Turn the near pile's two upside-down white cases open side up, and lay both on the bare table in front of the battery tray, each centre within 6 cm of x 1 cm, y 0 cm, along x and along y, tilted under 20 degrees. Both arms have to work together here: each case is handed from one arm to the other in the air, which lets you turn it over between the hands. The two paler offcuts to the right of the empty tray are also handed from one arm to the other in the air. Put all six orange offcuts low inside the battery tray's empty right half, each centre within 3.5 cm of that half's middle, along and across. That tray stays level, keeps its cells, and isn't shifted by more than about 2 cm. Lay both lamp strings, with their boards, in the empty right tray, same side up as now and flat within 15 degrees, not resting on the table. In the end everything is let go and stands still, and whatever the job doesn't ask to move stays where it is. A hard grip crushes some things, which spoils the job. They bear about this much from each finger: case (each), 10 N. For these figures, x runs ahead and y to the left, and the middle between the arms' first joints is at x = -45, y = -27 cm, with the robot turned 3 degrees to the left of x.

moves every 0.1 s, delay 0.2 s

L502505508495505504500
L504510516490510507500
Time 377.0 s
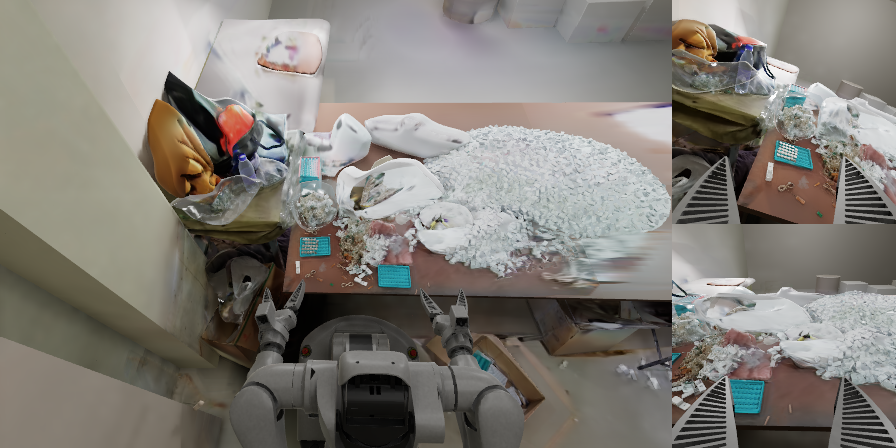C556 R576776370501538592600500499119e553731209 L446772373501535594595470510119e458735212

L508508521490513508475e448567551
L509507523490514508475e442565566
L508509521490514510467
L506508522490514510479
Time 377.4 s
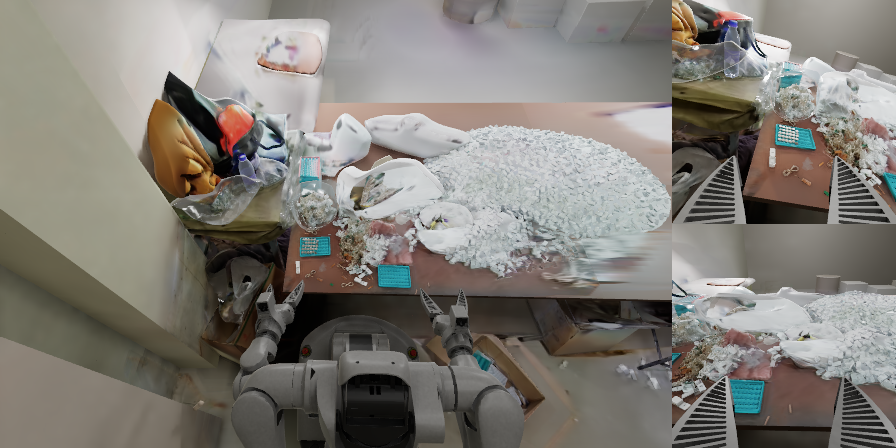C556 R576776370501538592600500499119e553731209 L447779378511551585598481499091e444750225

L504512520490514509467
L500519518486515511479e378459572
L497523519483517514467e381448587
L492523521481518516478e388433599
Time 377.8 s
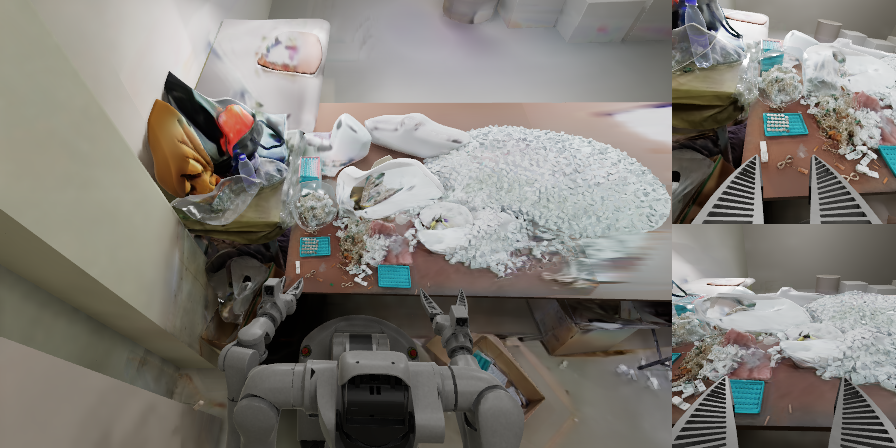C556 R576776370501538592600500499119e553731209 L452783383519560578598488486043e420756247

L488523523481518518491e402419604
L483522524482518519500e423409602
L481520525483516518500e447406595
L482515525486514516500e471412584
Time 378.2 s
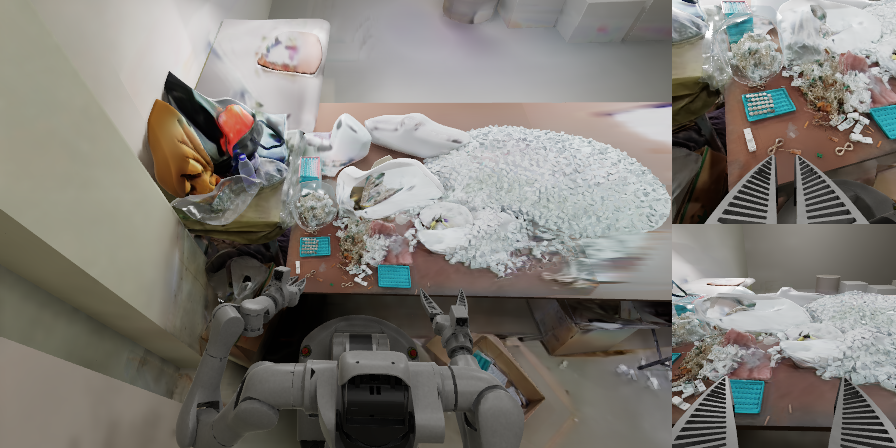C556 R576776370501538592600500499119e553731209 L456793388526577559594496465021e394739273

L482506528491511514500
L490503528492511511500
L494500530493512510500e511473565
L499499532493513509500e515461567
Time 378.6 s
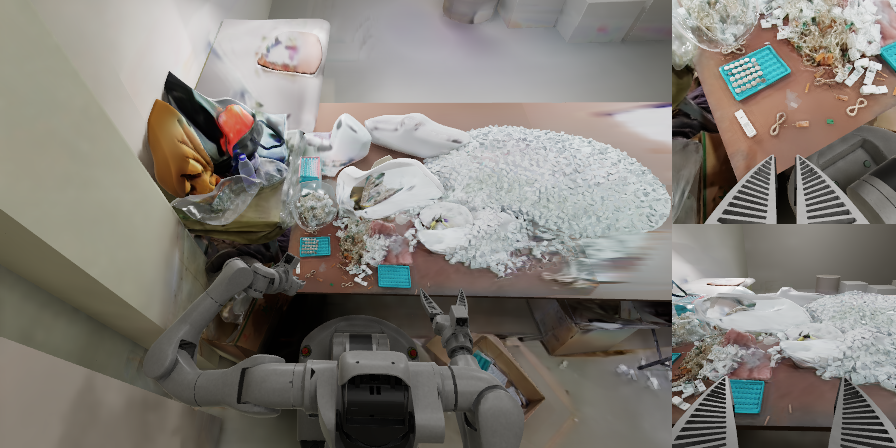C556 R576776370501538592600500499119e553731209 L453804391519591536585503448021e385715304

L496499534492513510500e520450568
L495499535491513511500e529444571
L496499535491514511500e536445569
L495497535493513511500e540451562
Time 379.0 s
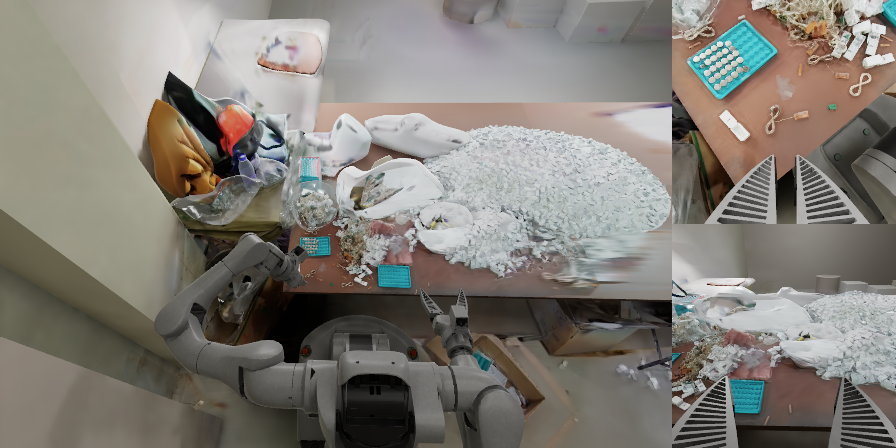C556 R576776370501538592600500499119e553731209 L455812394515597519575501434021e392704325

L495494534495511510500e539461550
L500486531500506505500e525473528
L504492519500504502500
L502501511498504502500
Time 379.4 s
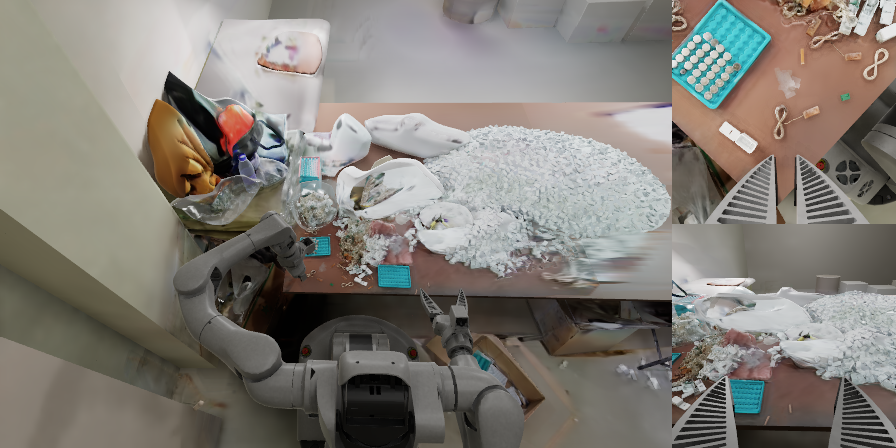C556 R576776370501538592600500499119e553731209 L454813402506600508565502424021e403693343

L503503508497504503500
L503502508498504502500e521484515
L502503507498504502500e521482514
L504497513499503501500
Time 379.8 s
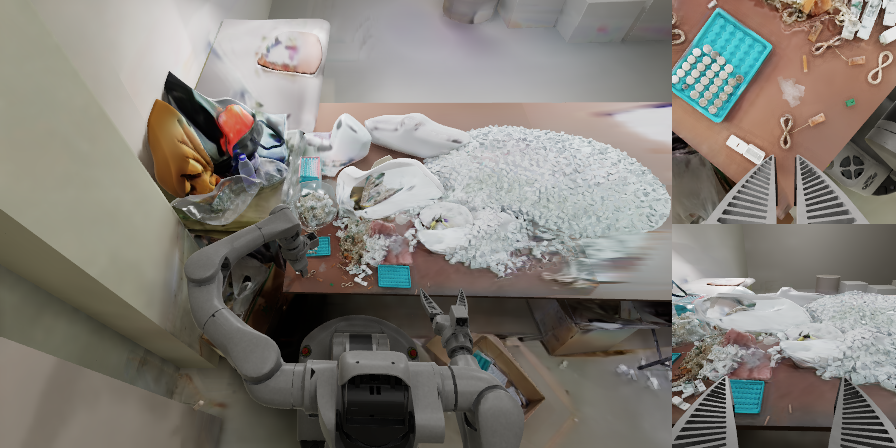C556 R576776370501538592600500499119e553731209 L453816403502600502561501421021e410689349

L504499511499503502500
L501501506499502502500
L501500504e510490505
L500499503e506491502
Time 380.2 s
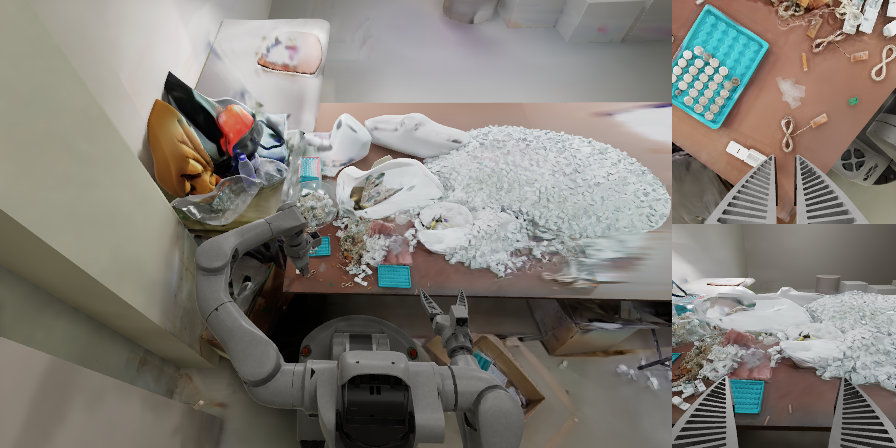C556 R576776370501538592600500499119e553731209 L455816405500600500558500419021e417685352

L502495506
L502498503
L502499502
hold
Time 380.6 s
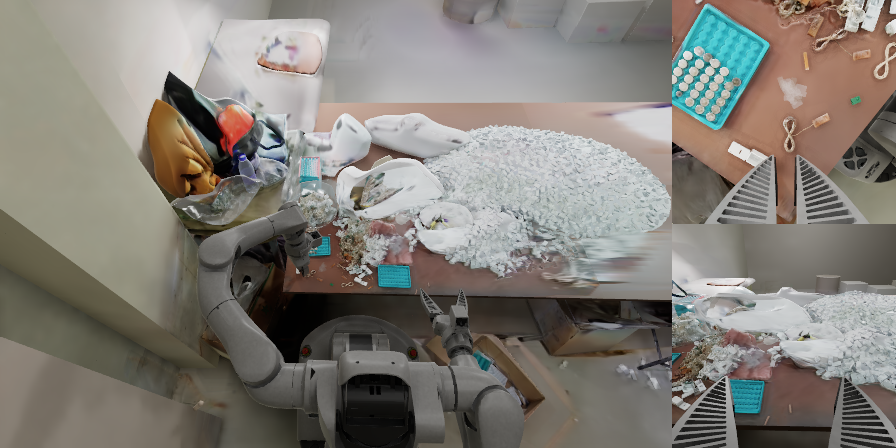C556 R576776370501538592600500499119e553731209 L455816406500600500558500418021e419683353

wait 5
L501502500
L502504499
L502506499
L502507499e507495503
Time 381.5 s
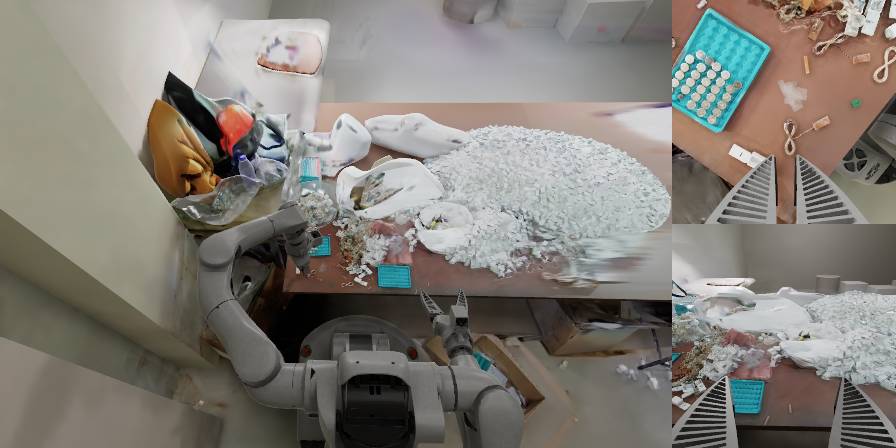C556 R576776370501538592600500499119e553731209 L455817406500600500558500419021e420683354

L503507499e509493504
L503502505
L503502504
L502505501
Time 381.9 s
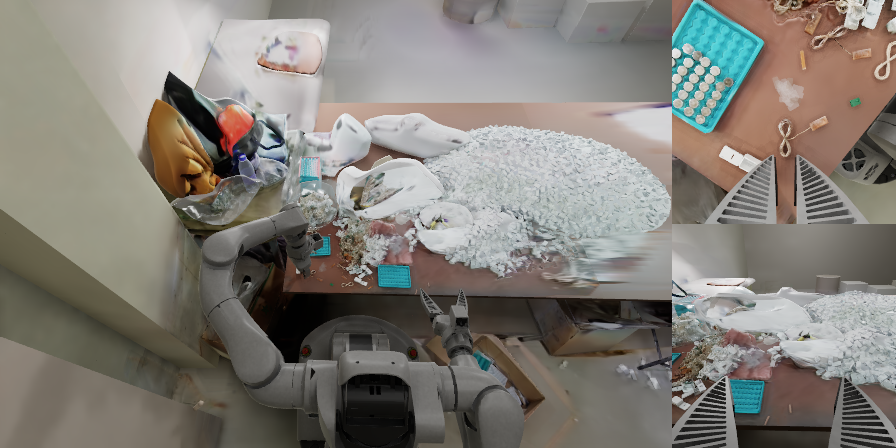C556 R576776370501538592600500499119e553731209 L456819406500600500558500419021e421682355

L502507499e507497503
L502507498500501500500e508496503
L502501504
L502501504
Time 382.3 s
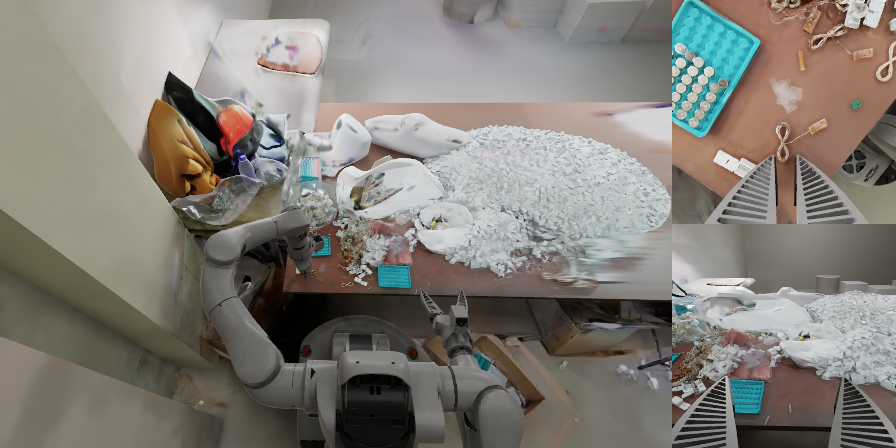C556 R576776370501538592600500499119e553731209 L456822405500600499558500418021e423682355

L500504501
L500506500
L499507499e506498502
L499506499e507497502
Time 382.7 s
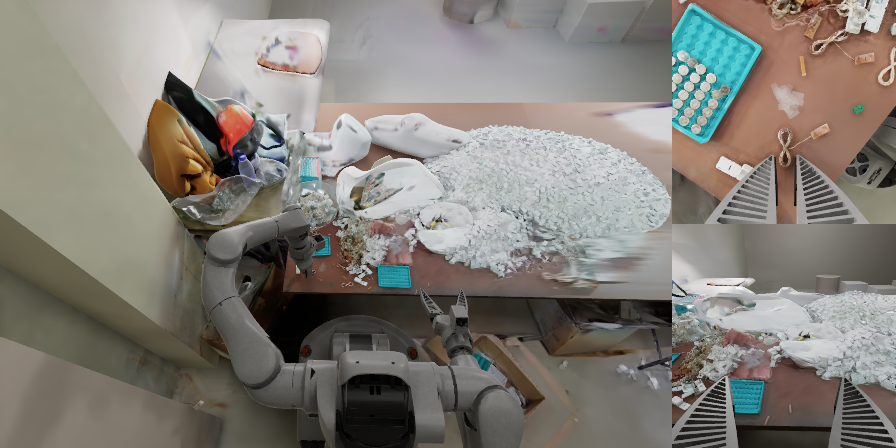C556 R576776370501538592600500499119e553731209 L457822406500600500557500418021e424681356

L501501504
L501501503
L499502501
L499503500
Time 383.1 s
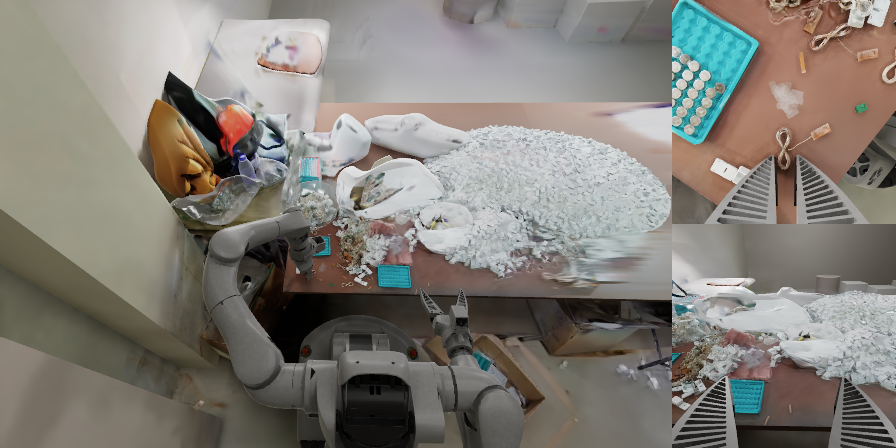C556 R576776370501538592600500499119e553731209 L457824406500600500557500418021e426681357

L499504499
L499504499
L499504499
L500500500
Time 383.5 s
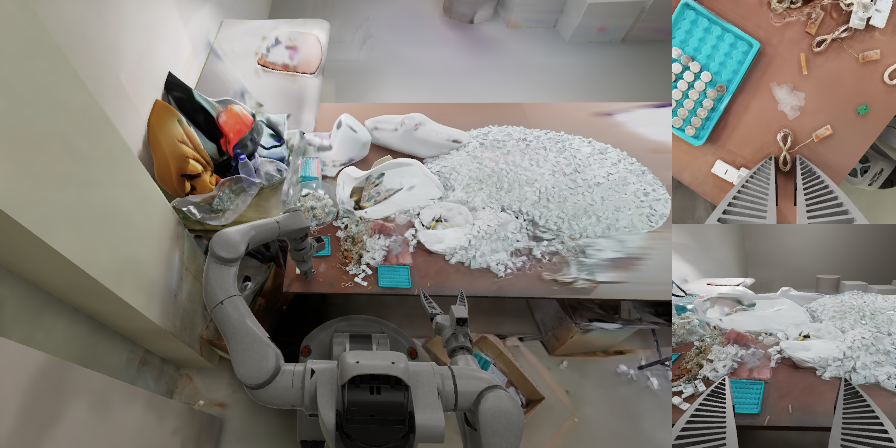C556 R576776370501538592600500499119e553731209 L457824406500600500557500418020e426681357

hold
L499500499
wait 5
L498501499
L498501499500500500495
L499501499500500500495
L499501500500500500495
L499501500500500500495
L499501500500500500495
L499500500500500500495
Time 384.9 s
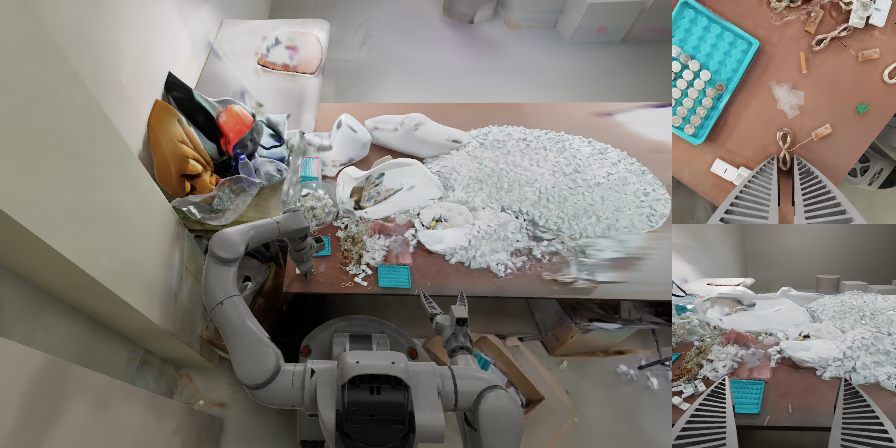C556 R576776370501538592600500499119e553731209 L457824406500600500557500418012e426681356

L500500500500500500495
L500500501500500500495
L500500501500500500495
L499500501500500500495
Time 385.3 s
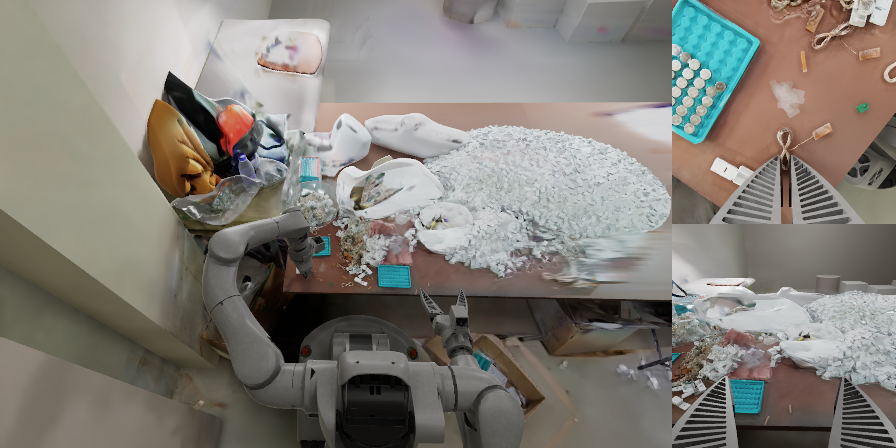C556 R576776370501538592600500499119e553731209 L457824406500600500558500418008e425681356

L500500500500500500508
hold
hold
hold
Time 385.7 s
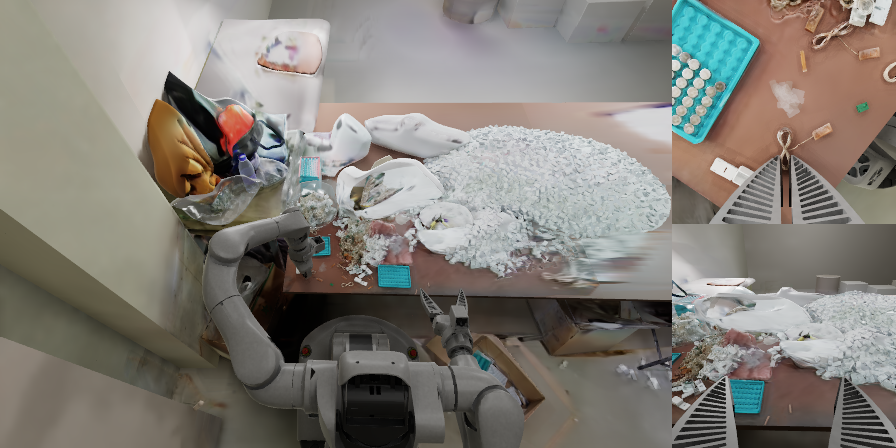C556 R576776370501538592600500499119e553731209 L457824406500600500557500418009e425681356

hold
L504491500
L508482500
L526473501501497500500
L541471501501496500500
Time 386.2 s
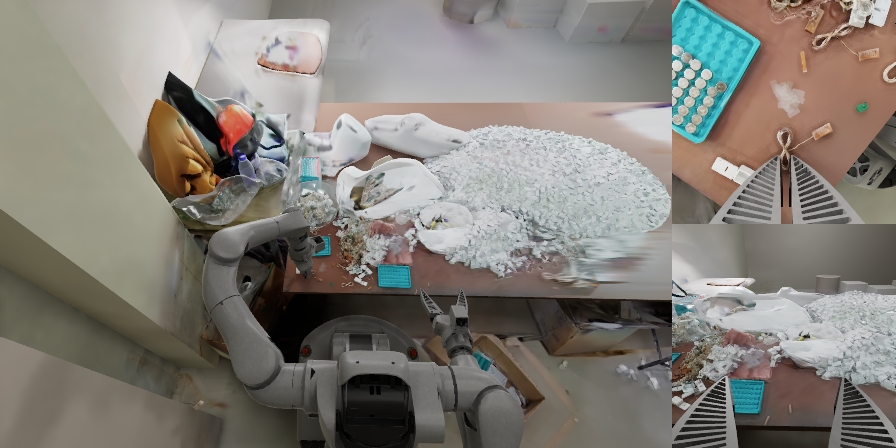C556 R576776370501538592600500499119e553731209 L458822406500600500558500418009e427680357

L542478500500497500500
L535486500500497500500
L534490499500497500500e525490505
L535493498500498500500e529490505
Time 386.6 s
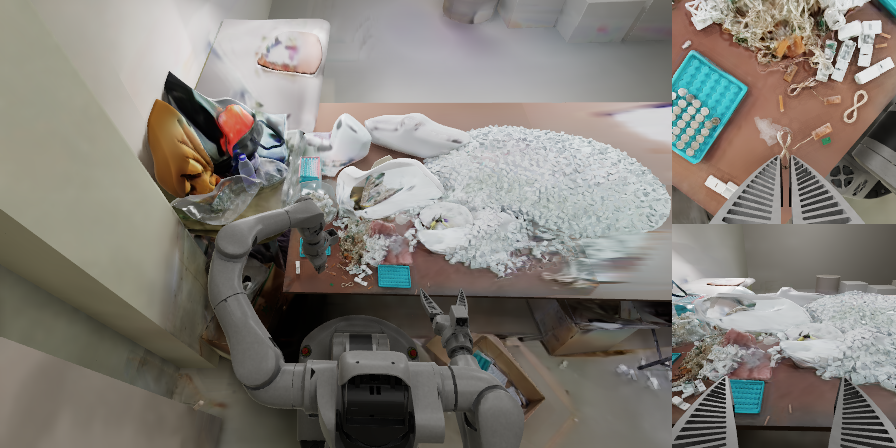C556 R576776370501538592600500499119e553731209 L474812407501600502562501422009e433677358

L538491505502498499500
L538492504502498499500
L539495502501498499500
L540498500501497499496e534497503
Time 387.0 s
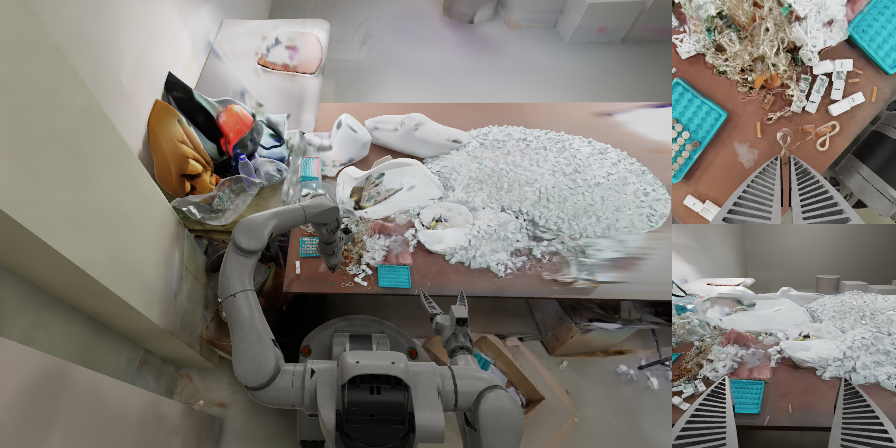C556 R576776370501538592600500499119e553731209 L487810406501600503565501424005e444675360

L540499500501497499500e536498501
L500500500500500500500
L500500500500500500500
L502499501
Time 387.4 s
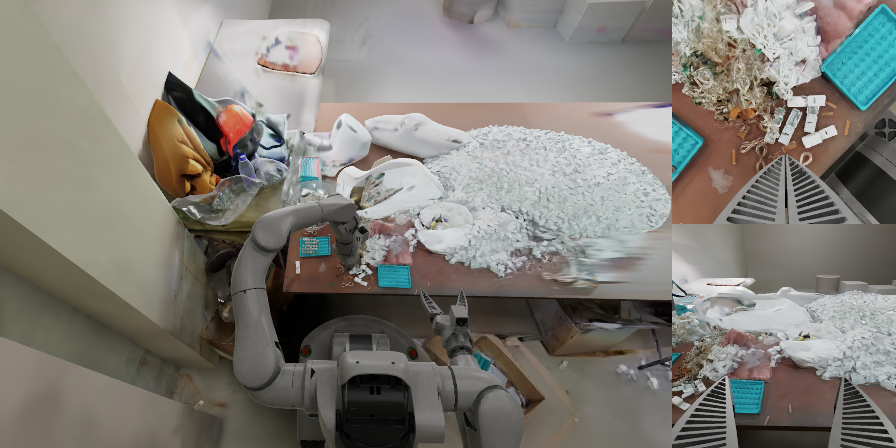C556 R576776370501538592600500499119e553731209 L499810406503600503567500426000e452675361

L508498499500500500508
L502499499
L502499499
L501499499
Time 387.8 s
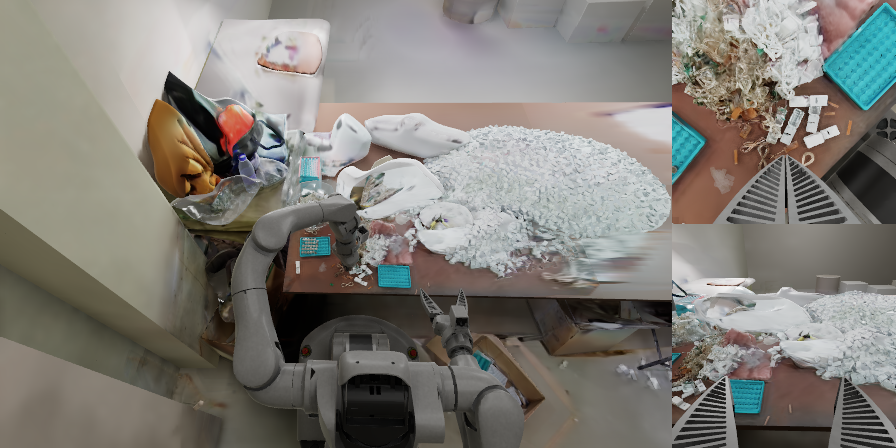C556 R576776370501538592600500499119e553731209 L499810406502600503568501427000e452675361

L501500498
L501500498
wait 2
L490506498499499500521
L482510498498498500521
L478512500499498501513
L485508500
L488507501
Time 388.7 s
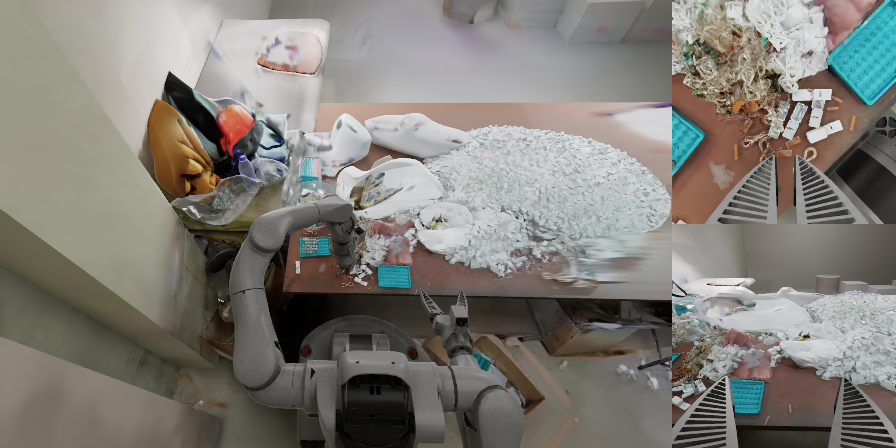C556 R576776370501538592600500499119e553731209 L494813405502600501570499428021e450676361

L488508502500500501500e503498500
L488508501e505497500
L493502505501499501500
L494501505
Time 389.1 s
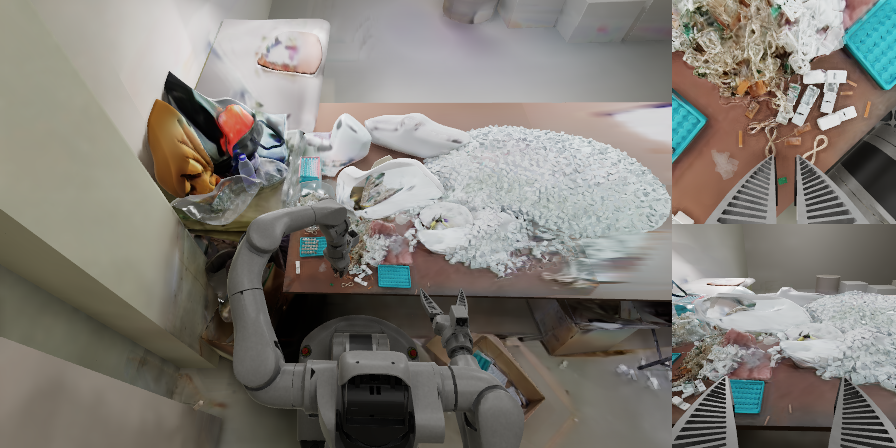C556 R576776370501538592600500499119e553731209 L490816404501600500570499429021e449676361

L494502503
L493503503
L493503503
L493504503
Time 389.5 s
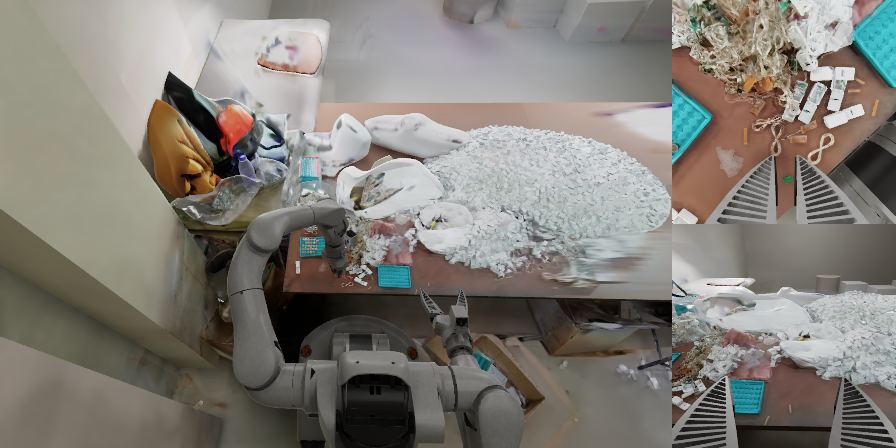C556 R576776370501538592600500499119e553731209 L488816404501600500571499429021e449676361

L494503502e505498500
L496503501e506498500
L502498504
L502498503
